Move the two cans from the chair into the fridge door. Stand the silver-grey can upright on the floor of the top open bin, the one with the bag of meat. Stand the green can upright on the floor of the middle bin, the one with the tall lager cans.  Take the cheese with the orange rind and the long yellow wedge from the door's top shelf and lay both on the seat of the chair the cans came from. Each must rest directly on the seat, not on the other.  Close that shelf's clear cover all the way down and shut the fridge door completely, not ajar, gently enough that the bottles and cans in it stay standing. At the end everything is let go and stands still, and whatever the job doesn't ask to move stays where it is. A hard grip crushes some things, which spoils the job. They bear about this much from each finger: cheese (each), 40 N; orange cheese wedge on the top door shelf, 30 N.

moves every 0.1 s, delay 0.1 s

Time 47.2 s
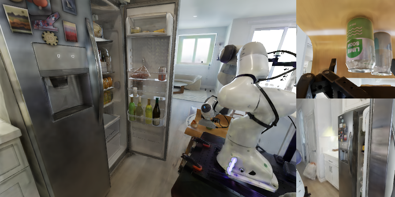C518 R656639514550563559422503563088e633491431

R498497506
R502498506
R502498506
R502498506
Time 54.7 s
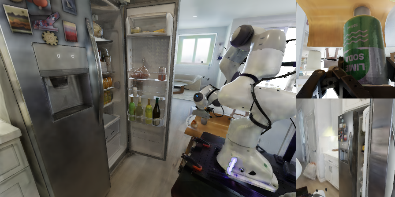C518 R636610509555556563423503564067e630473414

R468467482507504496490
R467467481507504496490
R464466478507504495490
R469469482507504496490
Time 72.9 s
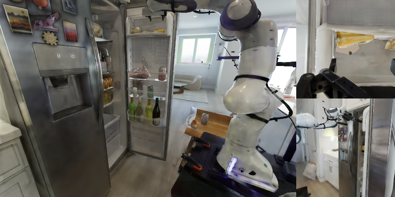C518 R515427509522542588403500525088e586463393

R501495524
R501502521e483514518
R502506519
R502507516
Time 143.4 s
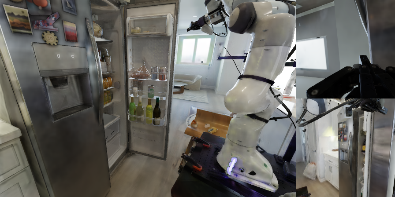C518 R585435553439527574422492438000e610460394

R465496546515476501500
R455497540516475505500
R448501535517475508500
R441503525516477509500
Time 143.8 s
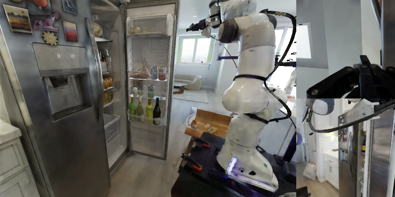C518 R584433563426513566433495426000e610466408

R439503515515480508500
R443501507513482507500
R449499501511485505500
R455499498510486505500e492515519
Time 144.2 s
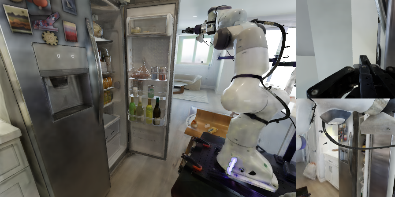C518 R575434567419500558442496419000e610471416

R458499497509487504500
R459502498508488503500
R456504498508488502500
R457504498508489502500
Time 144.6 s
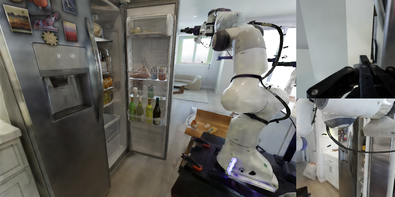C518 R573433567416493554446496416000e610473418

R457504498508489502500
R458504498507489502500
R460504497507490501500
R463504497506491500500
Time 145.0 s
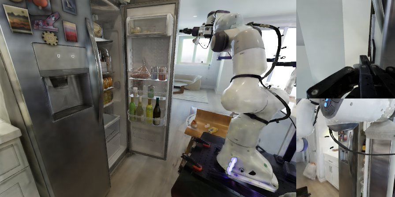C518 R570433567415489552448497415000e609474419

R465503497506492499500
R465502496505492499500
R465502496505492499500
R465503497505492499500
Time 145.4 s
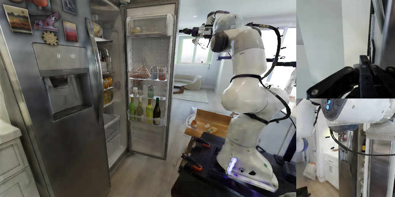C518 R569433567415488551449498414000e609474420

R471503499505493499500
R481503500503496500500
R492501501
hold
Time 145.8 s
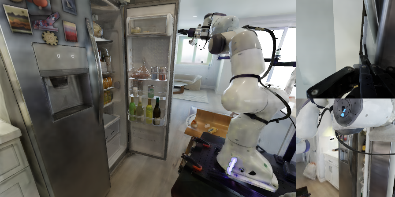C518 R561434567412487545454501411000e608476422

R502497498
R503498498
R503499498
R503500498
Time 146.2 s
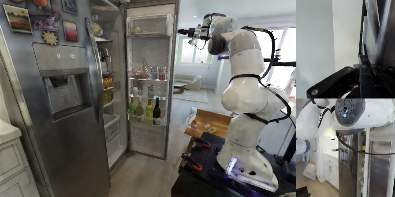C518 R561434567412487545454502411000e608477423

R502500498
R502500498
R501500498
R501500498
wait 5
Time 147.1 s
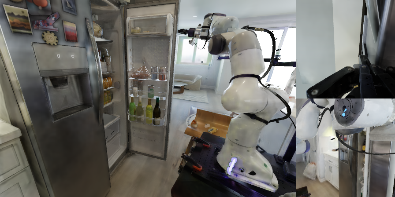C518 R562433567412487545454502411000e608476422

R498501493499499499500
R496501487
R493501475499498498500
R489501465499497496500
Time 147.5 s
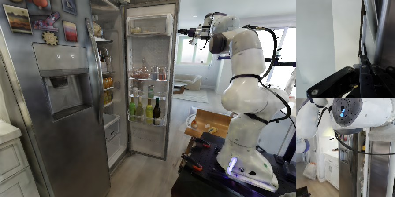C518 R562433565412487545454500411000e608474419

R485501454499496494500
R481501446498494492500
R482501451499495492500
R480501448499494492500
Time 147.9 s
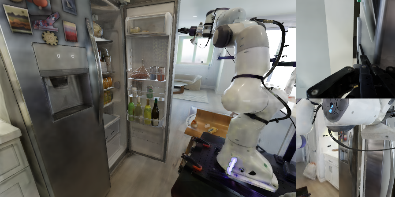C518 R560433555410491542458500409000e608468411

R479503448498494492500
R479505448498494491500
R478506448498494491500
R477505448498494491500
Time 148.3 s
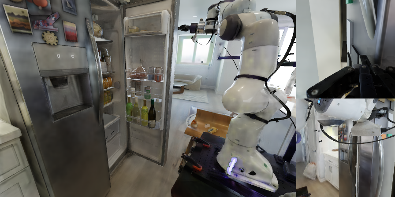C518 R555433541407497537463501407000e609462400

R476505448497494491500
R475505449497494491500
R473505449497494491500
R473504450497495491500
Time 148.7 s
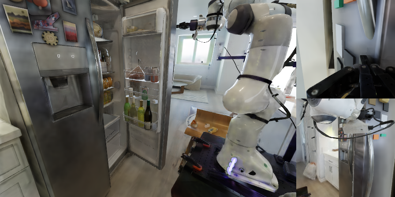C518 R549433527405505531469502405000e610458389

R471504452497495491500
R470504454497495491500
R470503456498496491500
R469503459498497491500
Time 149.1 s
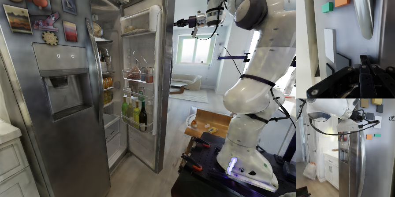C518 R540434513404512524475501403000e611456380

R468502461499498492500
R467502464499499493500
R466501466499500493500
R465501468499500493500
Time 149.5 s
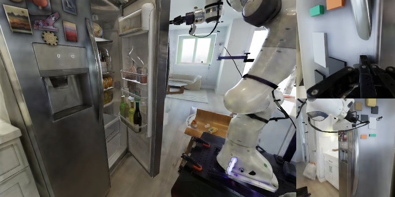C518 R531434500403518519481501402000e612455373

R465500470500500493500
R463500473500501494500
R462499475500502495500
R462499476500502495500
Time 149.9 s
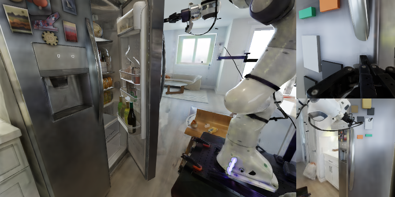C518 R520435489404523515484500401000e612455367

R461499478501502495500
R460498479501502495500
R459498481501502495500
R458497483501502496500
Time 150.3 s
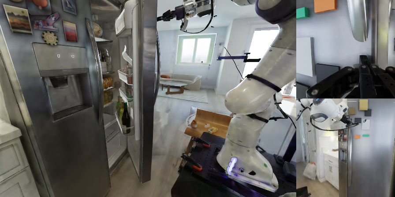C518 R508436480405527513486500401000e611455364

R457496484501502496500
R456496486501502496500
R455495488501502497500
R453493490501502498500
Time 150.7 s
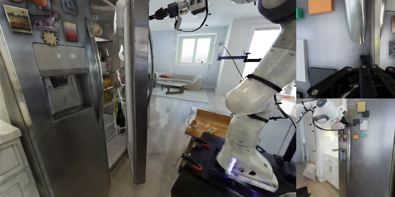C518 R496437472405530511488500401000e610455363

R453492493501503498500
R451492497501503499500
R449490500502503500500
R447489503502503502500
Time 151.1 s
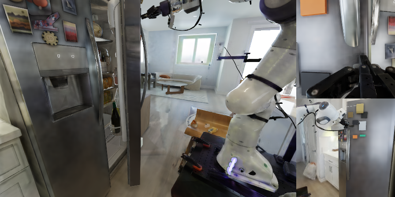C518 R483438465406532511488500401000e608455363

R445488505502503503500
R444487506502503503500
R443487508502503503500
R442486510502503504500
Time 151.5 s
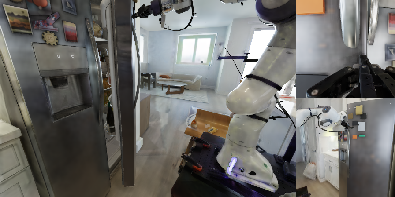C518 R469439461406531512488501401000e604455367

R442485512501504505500
R442485513501504506500
R442485515501504506500
R439485516501503507500
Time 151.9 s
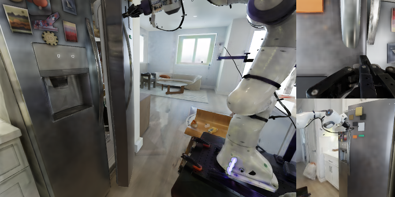C518 R456439459406530514486501401000e599456372

R442485517501503507500
R440485519501503508500
R441485521501503508500
R446485522501503508500
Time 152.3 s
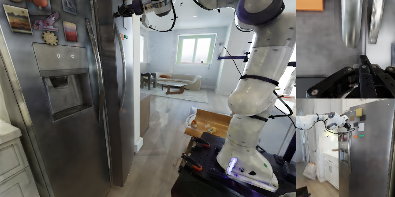C518 R445439458405528515485502401000e593457378

R453485522500502508500
R461484522500502508500
R469483523500503507500
R476481523501504507500
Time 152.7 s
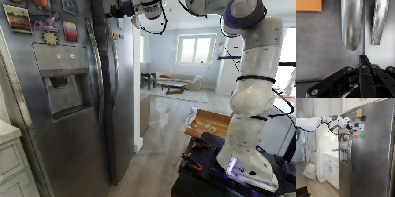C518 R432440459404526514486502401000e585461386

R480481521501504506500
R483481520501504506500
R485483520501504506500
R486484520501504506500
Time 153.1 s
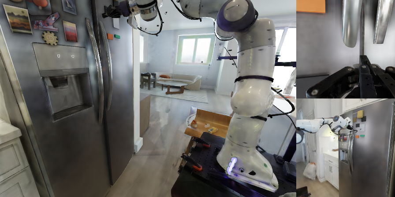C518 R428439459404524514485501401000e581463389

R486485520501504505500
R489485520501504505500
R492485520501504505500
R495485520501504505500
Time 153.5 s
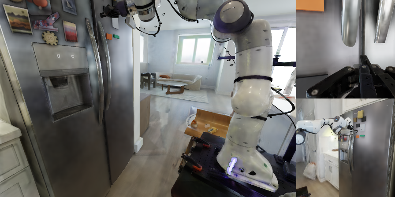C518 R425439460404523514486501401000e579464391

R496486519501504504500
R497486519501504504500
R497486518501504504500
R497487516501503504500
